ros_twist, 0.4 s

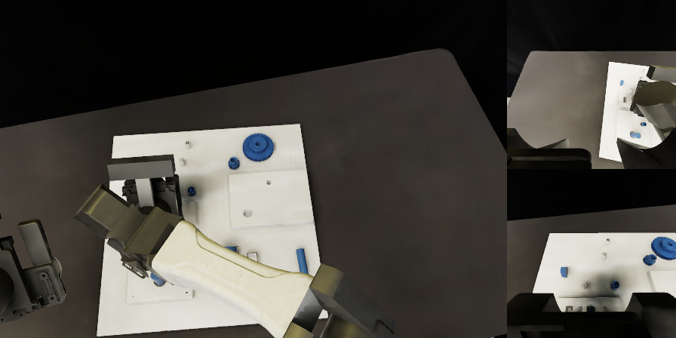R 453 86 39, 74 -14 -65, -18 -98 1, 33. L 336 252 210, 71 1 -70, -1 -100 -2, 74. Camera 146 -1 754, 44 -11 -89, -25 -97 -1

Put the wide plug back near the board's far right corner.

right_twist: {linear: {x: 0.000, y: 0.000, z: 0.001}, angular: {x: 0.00, y: 0.00, z: 0.00}}
right_gripper: {position: 0.033}
left_twist: {linear: {x: 0.000, y: 0.000, z: 0.000}, angular: {x: 0.00, y: 0.00, z: 0.00}}
left_gripper: {position: 0.074}
